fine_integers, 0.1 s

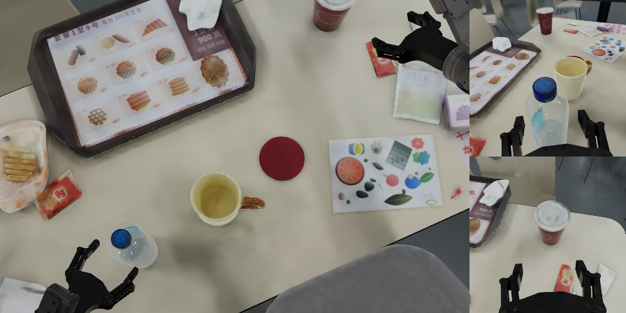R 464 -330 215, 78 21 -58, 27 -96 2, 72. L 274 247 173, 54 -77 -34, -82 -57 0, 71. Camera 131 93 1134, 24 -9 -97, -36 -93 0
46428,-32978,21470,-26773,-3845,-13775,7240,27411,24723,17252,19615,-10243,13801,7146

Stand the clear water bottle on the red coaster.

46428,-32978,21470,-26773,-3845,-13775,7240,26437,26248,15943,19711,-10173,13756,7240
